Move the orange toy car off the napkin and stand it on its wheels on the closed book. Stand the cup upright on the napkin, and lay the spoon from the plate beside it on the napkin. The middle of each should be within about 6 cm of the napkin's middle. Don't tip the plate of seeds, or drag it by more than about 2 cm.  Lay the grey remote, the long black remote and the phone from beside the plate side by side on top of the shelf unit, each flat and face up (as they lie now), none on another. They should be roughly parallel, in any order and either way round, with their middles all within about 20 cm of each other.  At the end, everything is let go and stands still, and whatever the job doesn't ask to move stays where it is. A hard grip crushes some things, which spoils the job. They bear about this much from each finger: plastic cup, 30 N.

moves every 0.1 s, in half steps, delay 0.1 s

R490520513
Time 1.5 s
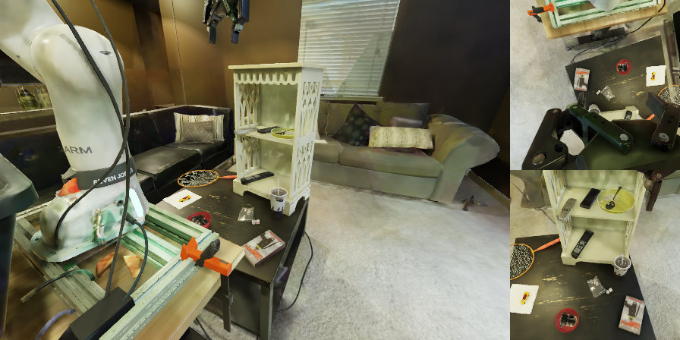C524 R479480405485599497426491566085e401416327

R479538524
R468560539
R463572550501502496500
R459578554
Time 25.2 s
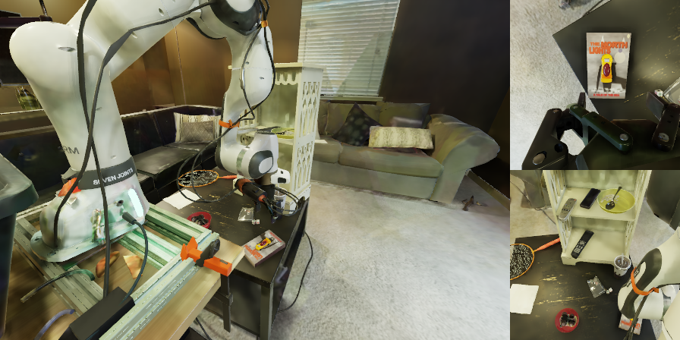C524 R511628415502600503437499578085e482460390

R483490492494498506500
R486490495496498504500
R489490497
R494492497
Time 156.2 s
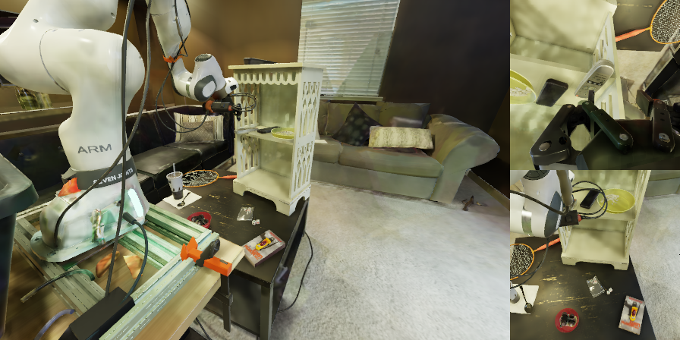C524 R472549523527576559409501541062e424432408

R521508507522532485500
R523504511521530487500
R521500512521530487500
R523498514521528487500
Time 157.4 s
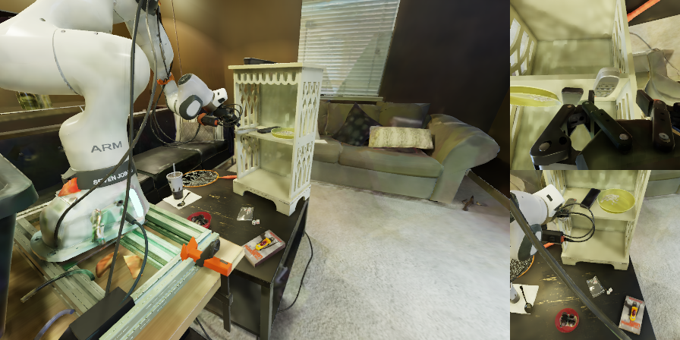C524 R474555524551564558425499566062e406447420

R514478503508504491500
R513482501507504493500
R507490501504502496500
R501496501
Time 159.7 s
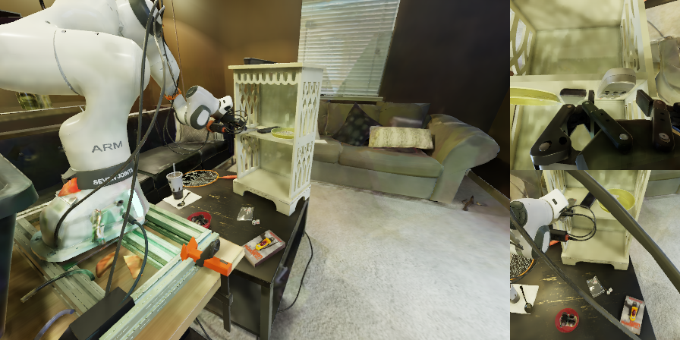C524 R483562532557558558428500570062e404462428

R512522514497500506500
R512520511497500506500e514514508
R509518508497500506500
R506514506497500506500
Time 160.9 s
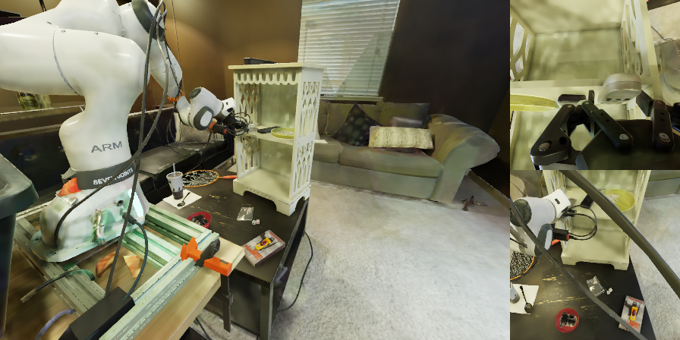C524 R486565534556560557429499570062e405464429

R496500499
hold
hold
hold
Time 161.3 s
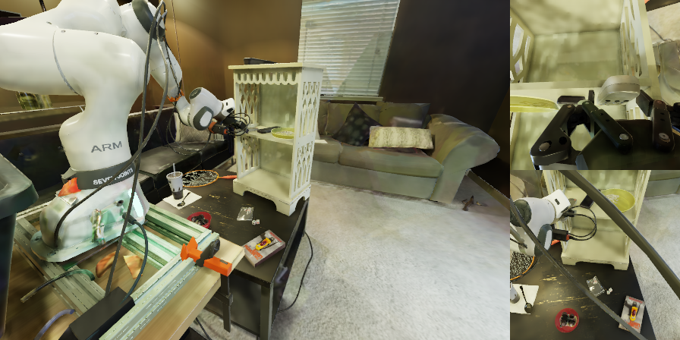C524 R485565534556560557429499570062e405464429

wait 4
R500496500500500500460
R500496500500500500460
R499498499500500500460
R499498499500500500460
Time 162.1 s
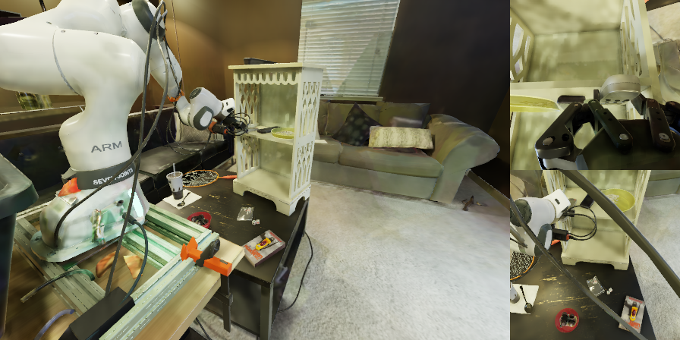C524 R485565534556560557429499570046e405464429

R499498499499500499460
R499498499499500499460
R499498499500500500460
hold
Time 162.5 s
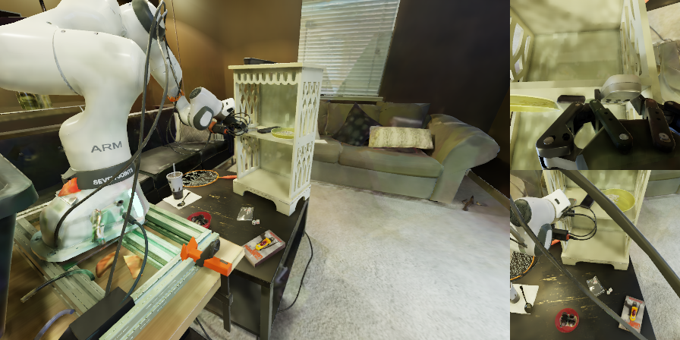C524 R485565534556560557429499570046e405464429

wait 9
R496484487497498500490
R491466478496496501490
R485464461492492503490
R479466447487486507490
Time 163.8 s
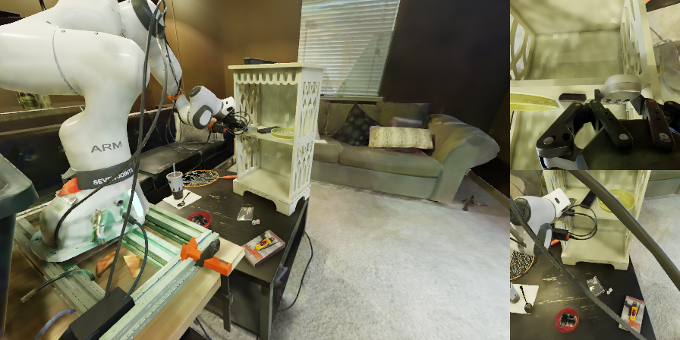C524 R485562533555561557428500570046e406460428

R479476438485482510490
R482482432483480509490
R486480428483480509490
R483482425483478509490
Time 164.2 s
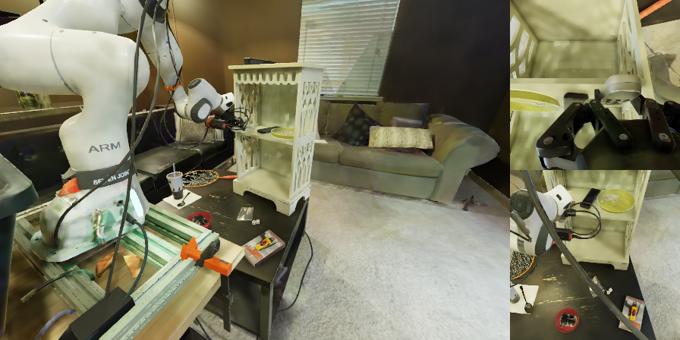C524 R481560525547568556422502563046e412448422

R476482421480476512490
R473482418479474513490
R467476413476472513490
R463472409475470515490
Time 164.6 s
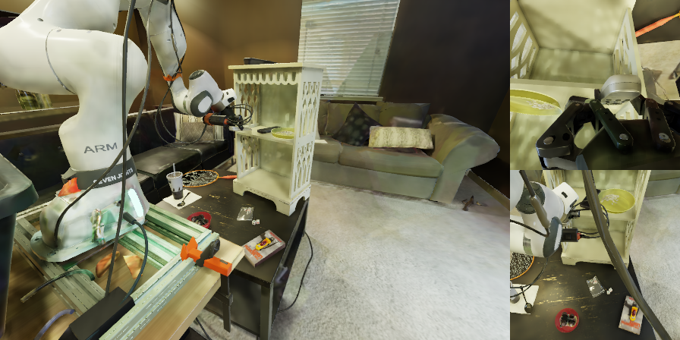C524 R478558515537575555415503553046e420437413

R454466406472466515490
R450462405472464515490
R460466423478472512490
R463462423480474512490
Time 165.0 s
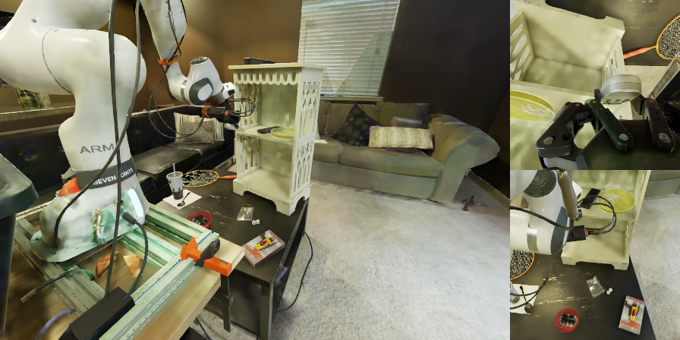C524 R471553504523583550407504538046e424426400

R462462421478472512490
R472474437482478510490
R476456435483480509490
R478440434483478509490
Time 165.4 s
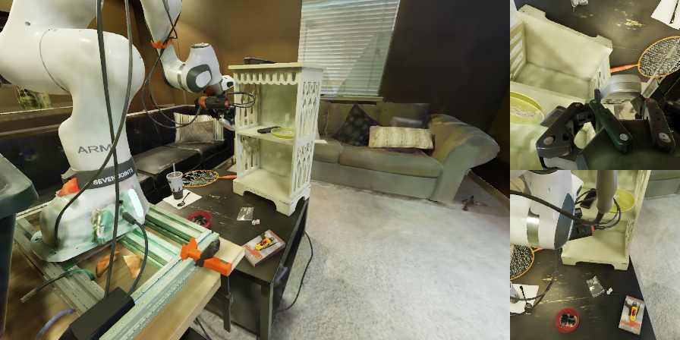C524 R465548495513588545403502525046e425418387

R483416437485482507490
R495396442489486506490
R510374455496496504490
R519364466500506503490
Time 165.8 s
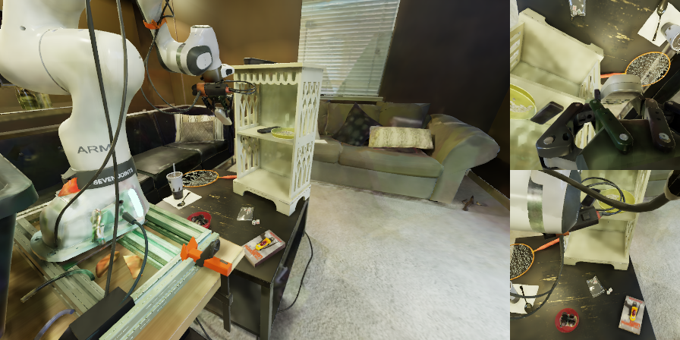C524 R462534489506591541401501513046e424413372

R526356475501512501490
R532354481504516501490
R537350488504518501490
R539348494504518501490
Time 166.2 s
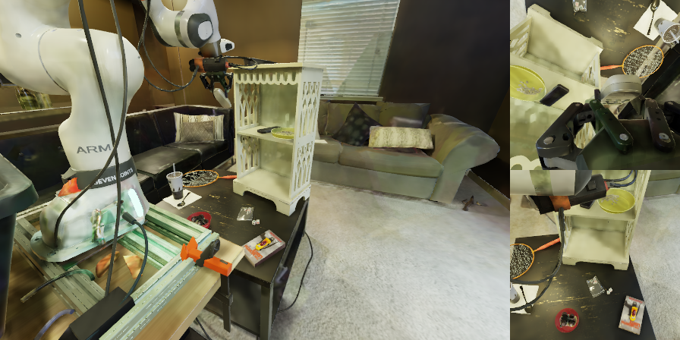C524 R463511486507589545401500515046e423411355

R542348496503518500490
R542348499504518499490
R544348501504518499490
R544350503504518499490e480502481
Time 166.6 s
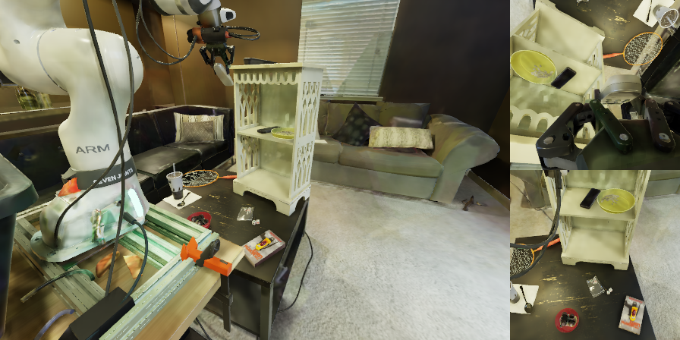C524 R467488485509587549402499518046e420411344

R545350505503520500490e481500493
R547350506503520500490
R566364527507524498490
R584378545511528497490
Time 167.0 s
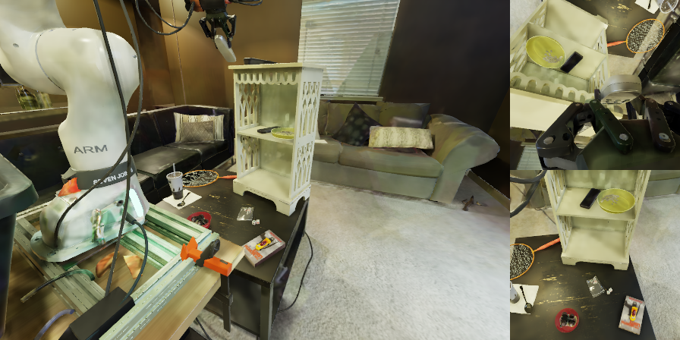C524 R470464485512584553403500523046e418411340

R597430563511530497490
R605476576510530496490
R608512590508530494490
R591520582507524496490
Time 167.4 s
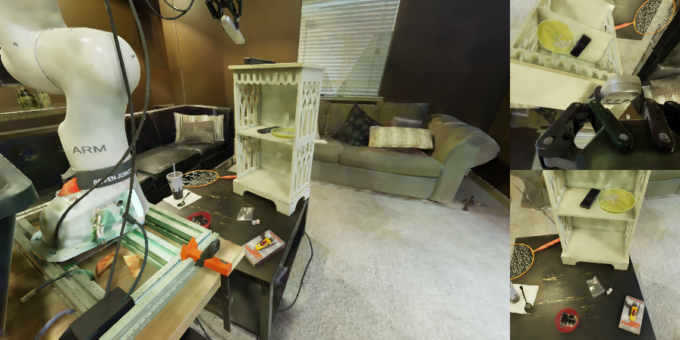C524 R480454490519580557405500532046e418411344

R591526585508524494490
R593524585511526494490
R602524587514528494490
R589522575511524494490
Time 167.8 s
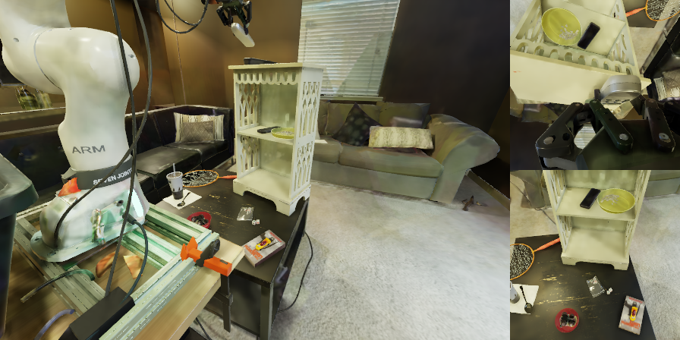C524 R489457498525576559408501539046e421410352

R589526578511522494490
R593526582513524493490
R599528587514524494490
R586524575513522496490
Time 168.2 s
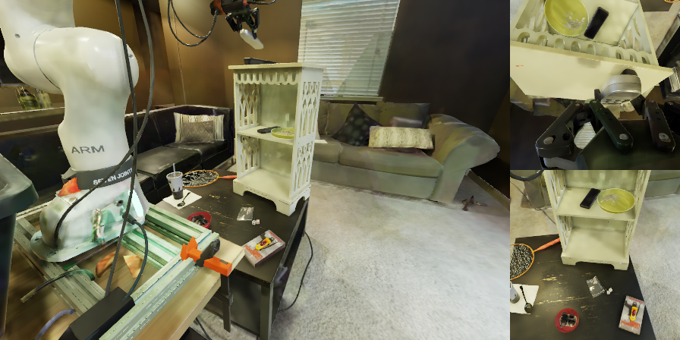C524 R498460506532572561411501545046e424411361

R588528579513522496490
R593526582514522494490
R601528589515524493490
R588526576514520494490
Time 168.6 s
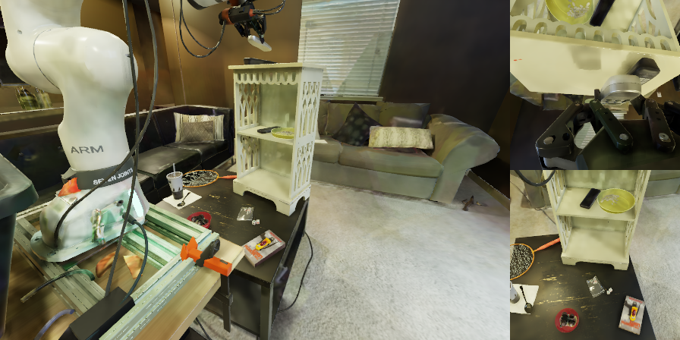C524 R506462513538568563414501551046e427413369

R588540576514520494490
R582548573514520494490
R580550569514518494490
R570546562511516494490
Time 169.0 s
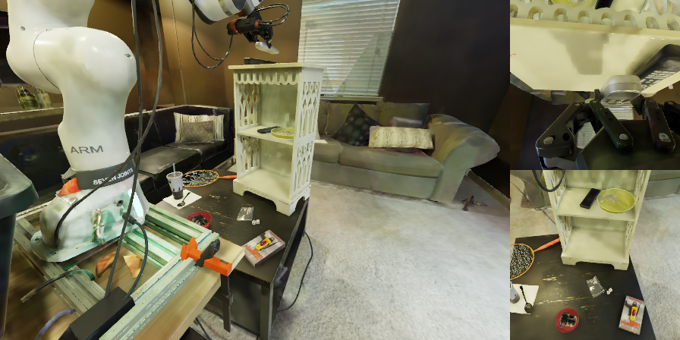C524 R515467520544564563418500557046e431415378

R553546551508512497490
R539544540506510497490
R529542533506506497490
R523538528506506497490
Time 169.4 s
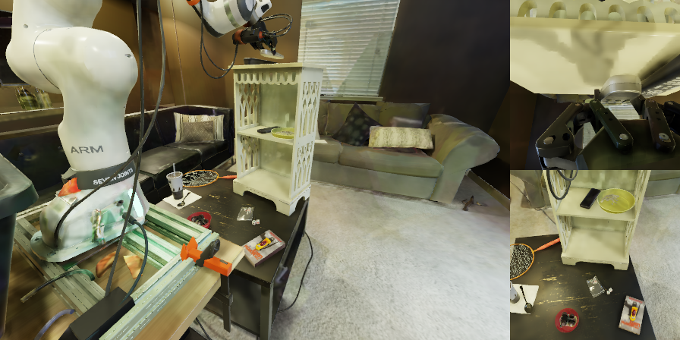C524 R519472524546562563419500559046e434418383

R522536524506506497490
R522534521504506499490
R519534518504506499490
R517536517506504500490
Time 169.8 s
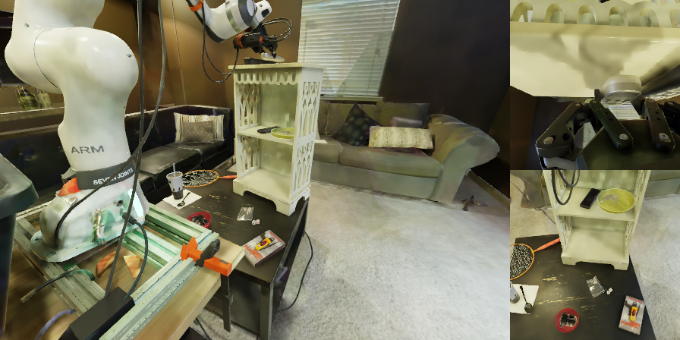C524 R519475525547562563420500559046e434419385

R517538517506504500490
R516534515
R517530514503506500490
R517524514503506500490
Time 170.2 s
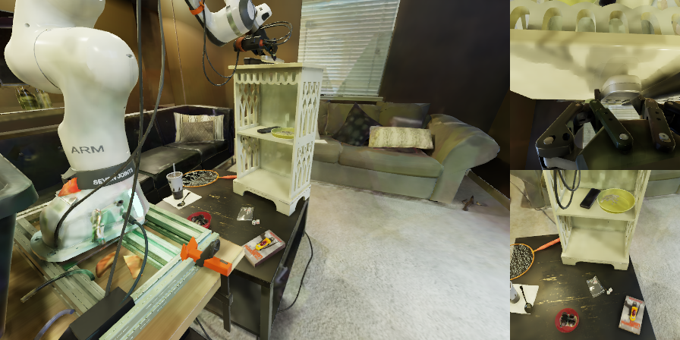C524 R519477525547561564419500559046e434419386

R516520515
R516518515
R516518515
R516516515
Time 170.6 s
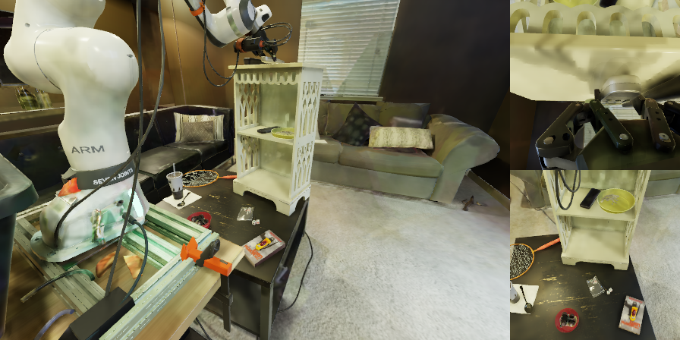C524 R520479525547561563420500560046e435420387

R512510514
R509502511
R504500507
hold
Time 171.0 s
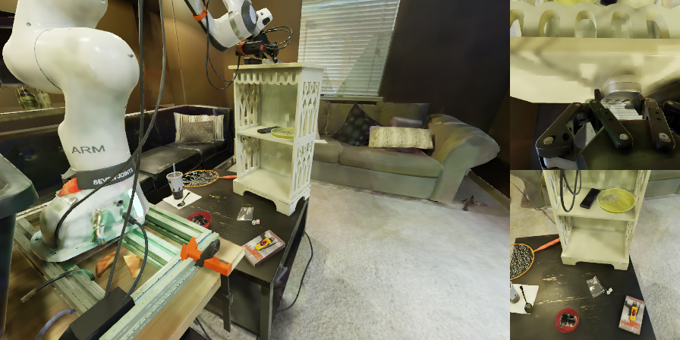C524 R521480527549560564421499561046e435421389

hold
hold
hold
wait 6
R500500497500500500516
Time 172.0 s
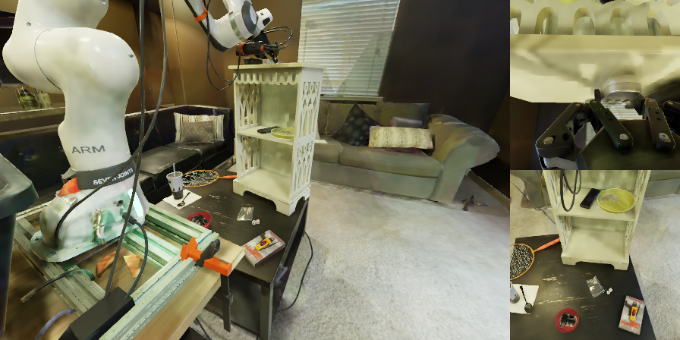C524 R522480527549560564421499561046e435421389

R500500497500500500516
R500500497500500500516
R499500496500500500510
hold
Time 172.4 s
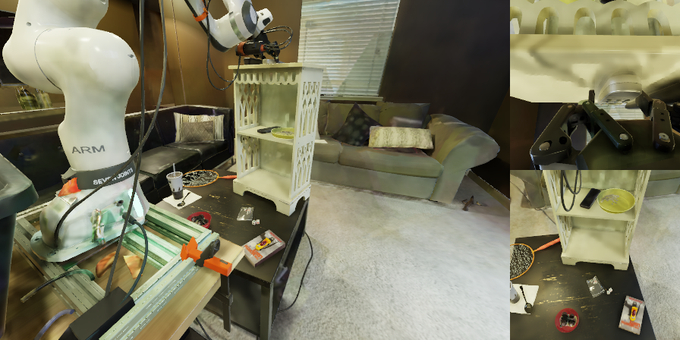C524 R522480527549560564421499561061e435421389

hold
hold
hold
hold
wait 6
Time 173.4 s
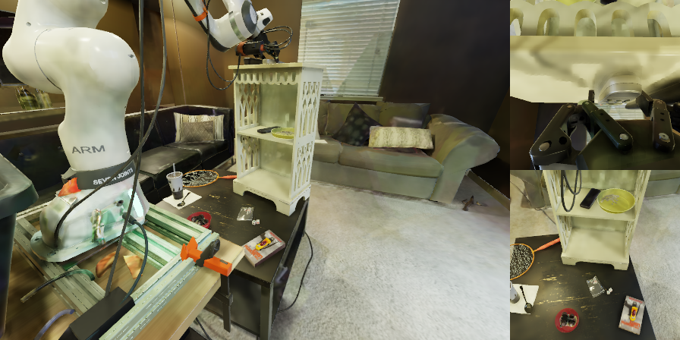C524 R522480526549560563421499561061e435421389

hold
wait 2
R491478492500496500500
R483456481
R457436453497496503512
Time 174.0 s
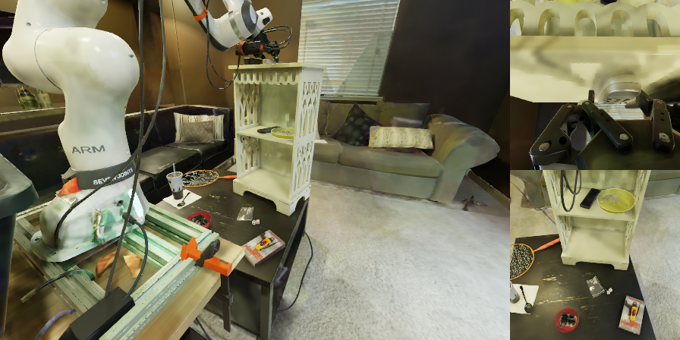C524 R521478526549559564421499561061e434419386

R432426426490498507512
R416448411483504512509
R408470408478508515500
R419490422479510516500
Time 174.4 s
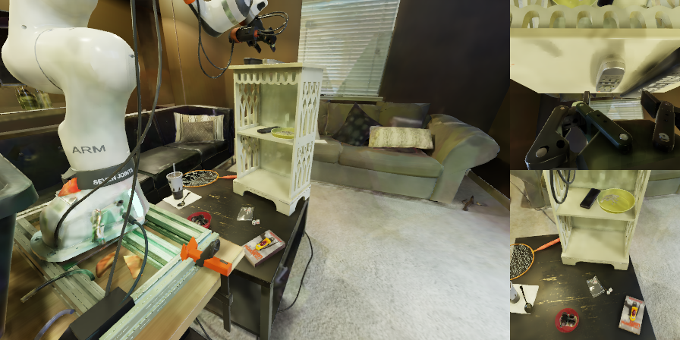C524 R512468517547564561422499562074e430415377

R424512429481514517500
R425526433481518517500
R431530439479518516500
R441550454483518514500
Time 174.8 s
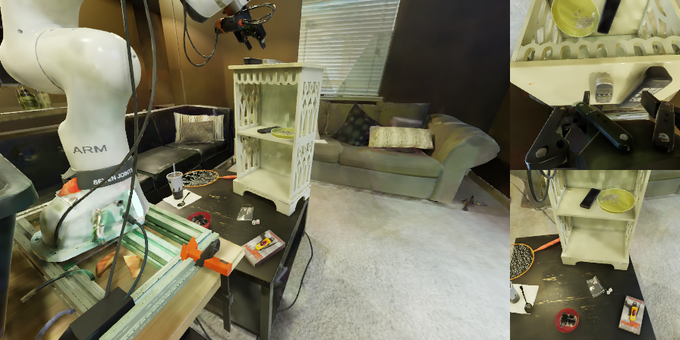C524 R502470507546573551427498568074e426412367

R454568470486518512500
R464586479489518509500
R476572488490514507500
R483576497493514504500
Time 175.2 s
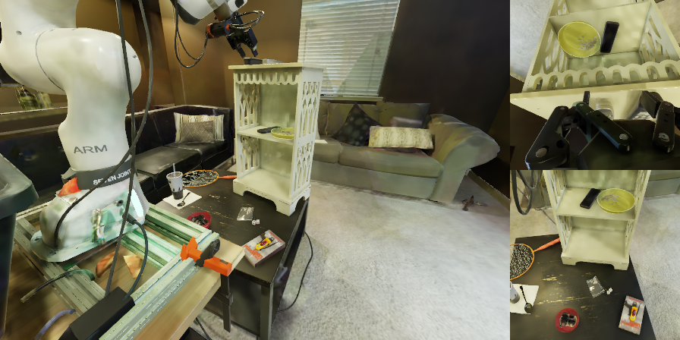C524 R495480503546577544433498574074e425411365

R490580507493514504500
R490592513494514503500
R493578516496512504500
R495582520497512503500
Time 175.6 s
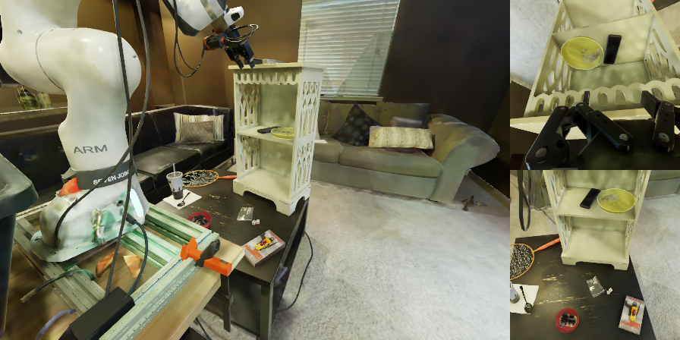C524 R493492501547579538438499578074e425412368

R495584523499512504500
R493592524500512503500
R495578526500508503500
R493582527500510503500
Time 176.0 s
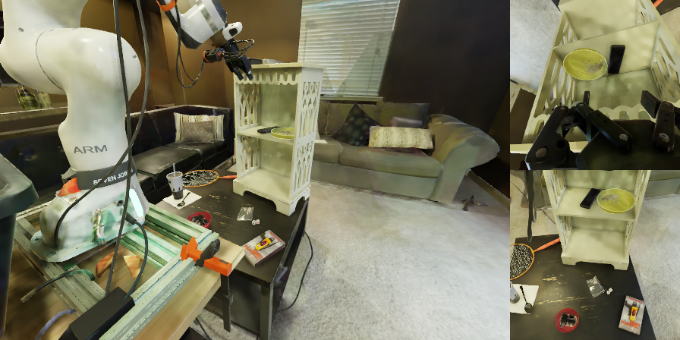C524 R492504502549580534443500582074e427413374

R493584527500510503500
R491594527499512504500
R492578528500510503500
R492582528500510503500
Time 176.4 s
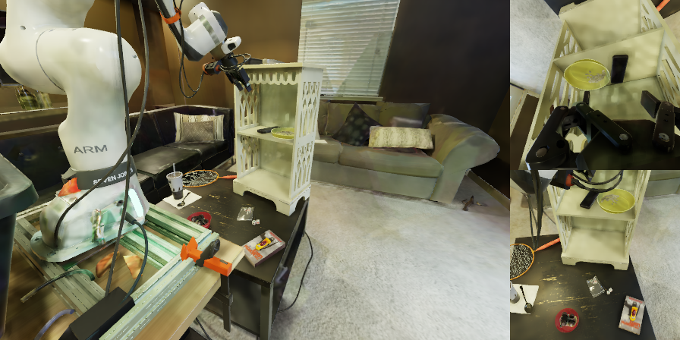C524 R490516502549582530448500586074e428415380

R493584530501510504500
R495594531501512504500
R498578531500510503500
R506582539501508501500
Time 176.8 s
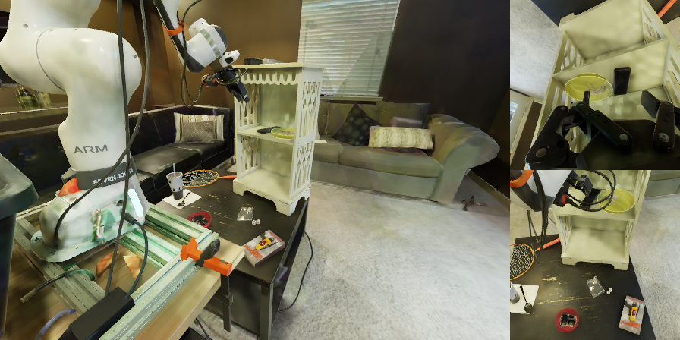C524 R488528502550583526453500588074e429418386

R511582549
R515592553501504499500
R514578549
R525572563504498496500
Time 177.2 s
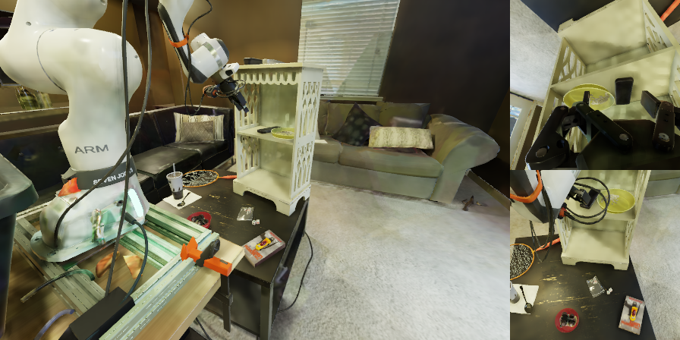C524 R489539505550583525456500590074e430422394

R537564577507492493500
R545562585508488491500
R553556590507484490500
R553548590507482490500
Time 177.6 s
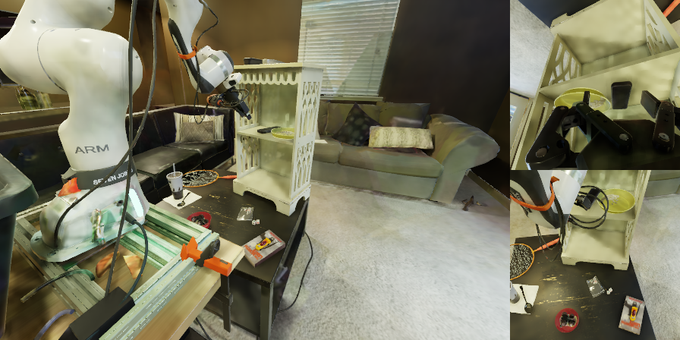C524 R493546512552581529452499588074e432428402

R548538585507484490500
R542530577507486490500
R532524564507488493500
R526520556506490494500e520544536
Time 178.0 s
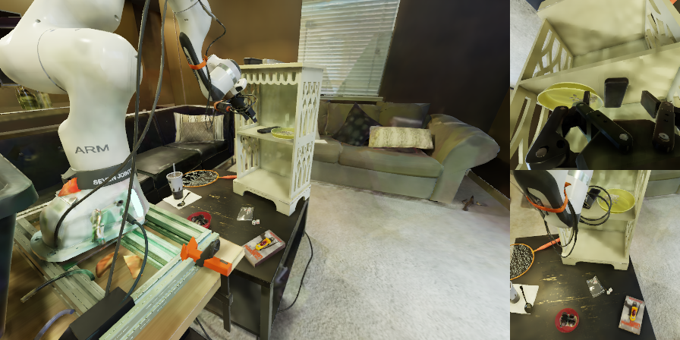C524 R499550520553578534446500584074e434435409

R524518550506490494500
R522516546504492496500
R521516542506492497500
R522518541504492499500
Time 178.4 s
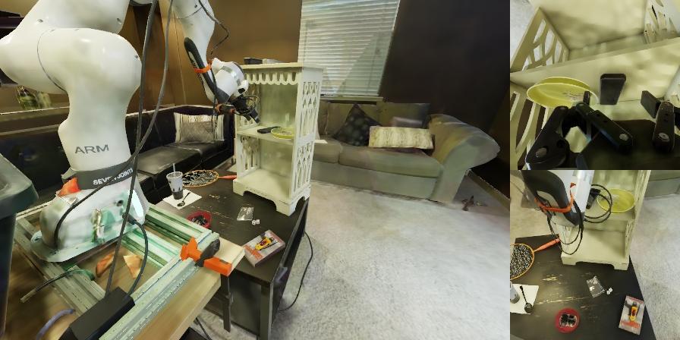C524 R501551523554576537443501582074e435438411

R521518539504492499500
R519518538504494499500
R516516532504494499500
R512514528
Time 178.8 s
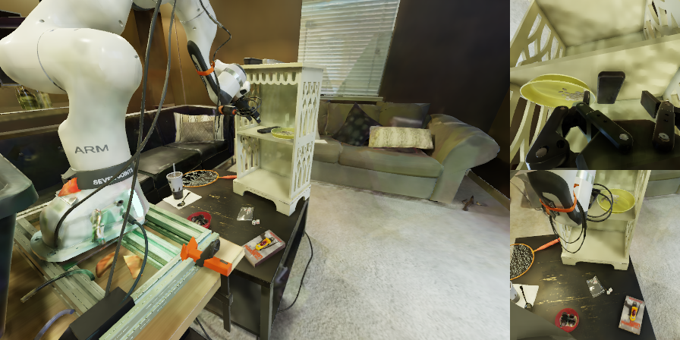C524 R502552526554575539441501581074e436439413

R510512524
R509510522
R509510522
R507510518
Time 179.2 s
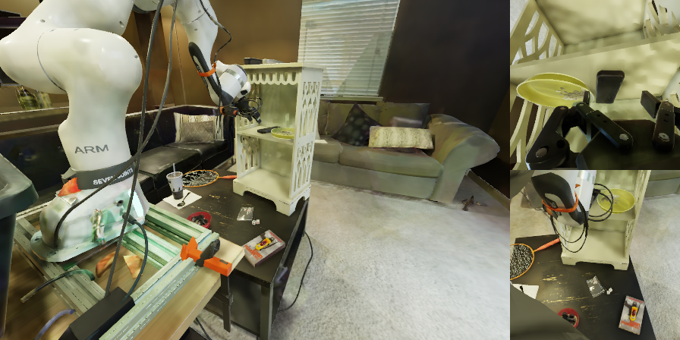C524 R503552527554574540440500580074e437441414

R506508514
R503506508
R500502503
R497498500
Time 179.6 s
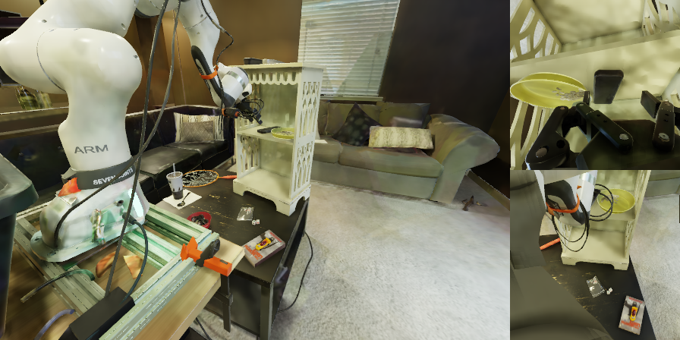C524 R504554529553574541440499580074e437443415

R496496499
R497496497
R497498497
R499498496
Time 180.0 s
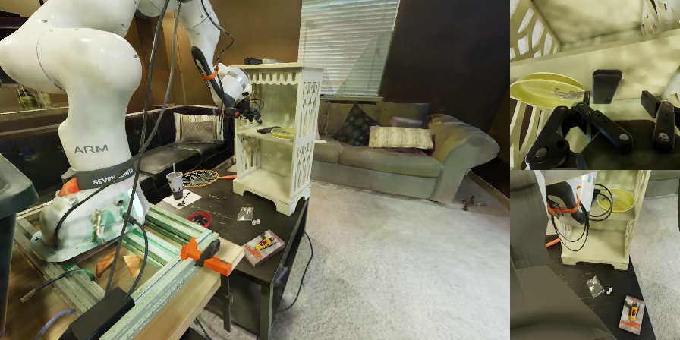C524 R504554529553574541440499580074e438443415

R499496496
R499496496
R499496496
R500496494
R513508504
R527520512500502500500
R541534523500504500500
R547544532
R540544533
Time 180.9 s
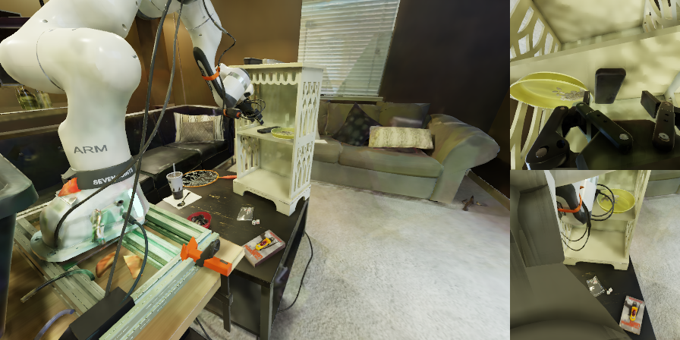C524 R508555530554574541441498581074e440445416

R532544533
R525542532
R517532528
R515530525
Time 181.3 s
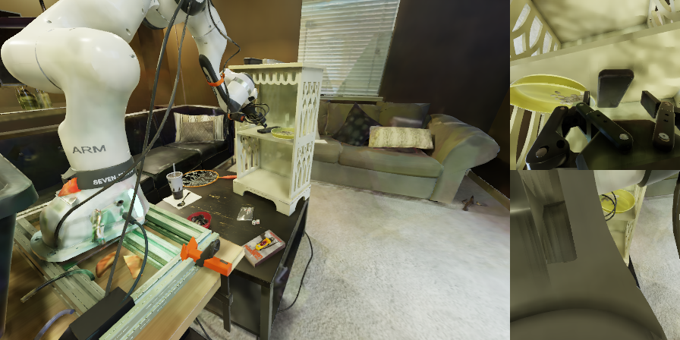C524 R511559532554574540442498581074e442450418

R515530522
R515530522
R513526518
R512526517
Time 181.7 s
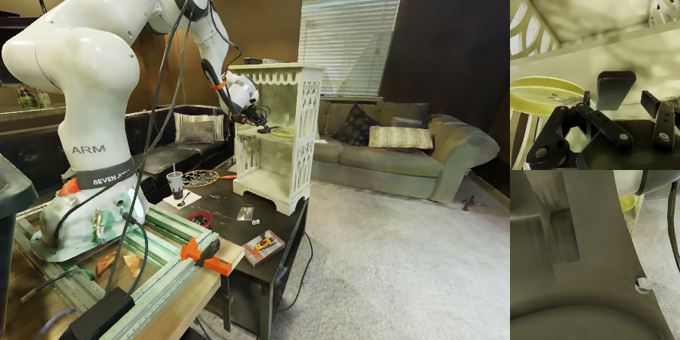C524 R513562534554574541442498581074e443453420

R512526517
R512528520
R510526518
R507524515
